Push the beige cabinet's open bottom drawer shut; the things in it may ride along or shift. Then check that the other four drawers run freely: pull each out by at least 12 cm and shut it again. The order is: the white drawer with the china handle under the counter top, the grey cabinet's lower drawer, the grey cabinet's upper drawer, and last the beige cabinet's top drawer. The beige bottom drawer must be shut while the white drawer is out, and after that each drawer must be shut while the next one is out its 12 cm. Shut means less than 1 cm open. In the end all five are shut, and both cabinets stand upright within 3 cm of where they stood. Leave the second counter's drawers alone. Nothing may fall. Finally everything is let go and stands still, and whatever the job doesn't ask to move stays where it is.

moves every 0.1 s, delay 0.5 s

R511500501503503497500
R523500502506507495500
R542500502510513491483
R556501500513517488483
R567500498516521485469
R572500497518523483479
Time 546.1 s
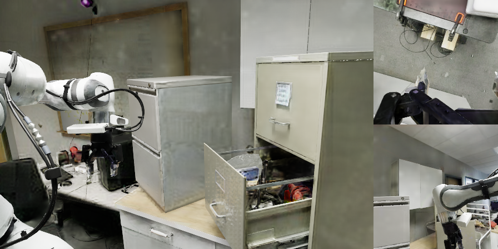C514 R426596452498597474404506528084e399520353

R575499497519524482470
R576500497520524481479
R576500497520524481469
R576500497519524481478
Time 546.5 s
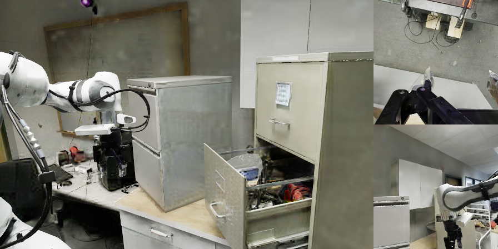C514 R441596454504599484410511542064e398521352

R577500497519524482470
R578500498519524482479
R580500499519524482487
R582501501518524483500
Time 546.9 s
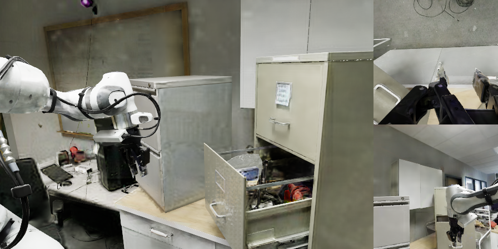C514 R461596456518598499423515562035e395522349

R577502503516522485500
R572503505514520486500
R560503507511516489500
R551502508509513492500
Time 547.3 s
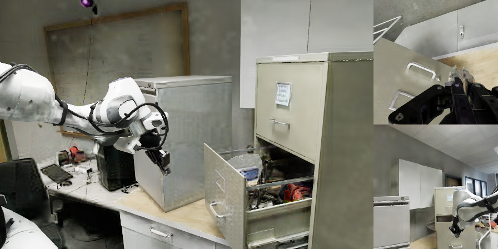C514 R488595456540591513446512584000e392522352

R539498509506509494500
R531496509504506496500
R522495507503503497500
R517495506502502498500
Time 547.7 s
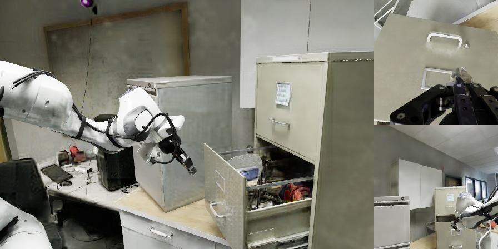C514 R510596456556581517466504594000e394520360

R512495504
R509496503
R507496502
R507496502
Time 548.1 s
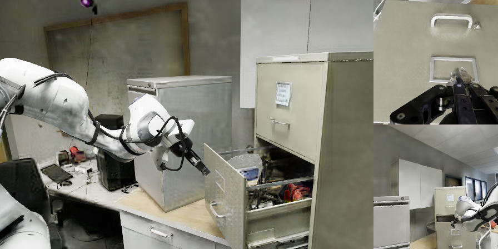C514 R518597457560578517473501596000e399519366

R506496502
R506496502
R506497501
R504499501
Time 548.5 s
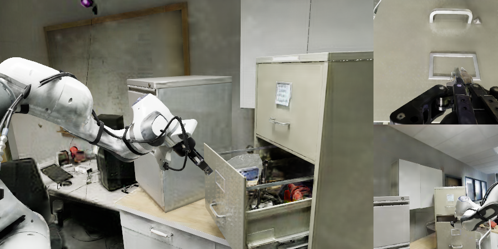C514 R520597458561578517474499596000e400519367

R503500501
hold
hold
hold
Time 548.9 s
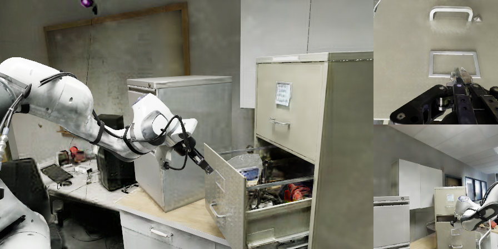C514 R521596458562577517474500597000e400519368

hold
hold
R503499500
R507498502
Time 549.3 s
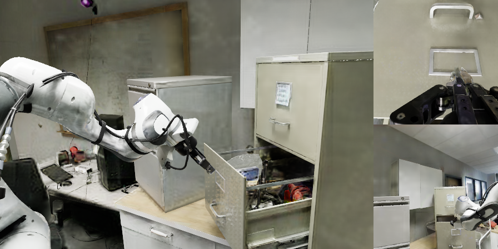C514 R522596458562577517474500597000e401519368

R510499503
R512500504
R511501503
R510501503
R509501503
R508500503
R508500502
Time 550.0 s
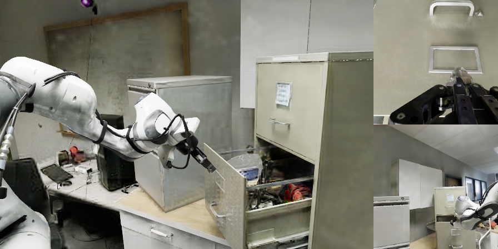C514 R523595459562577517475500597000e402518369

R508500502
R508500502
R508501502
R510501502
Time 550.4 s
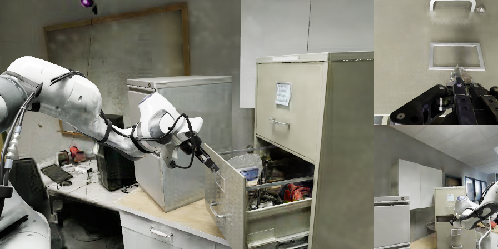C514 R526595459562577517475499597000e404518370

R512500503
R518500505
R524500506
R535500509
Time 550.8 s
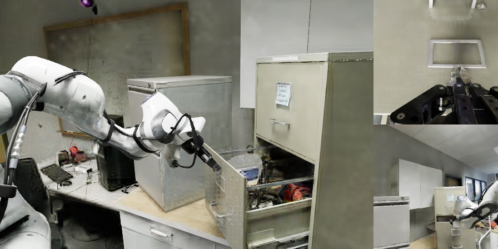C514 R528595460562577516475499597000e406518371

R544500512
R557500516
R568500518
R582500522
R592500525
R599500527
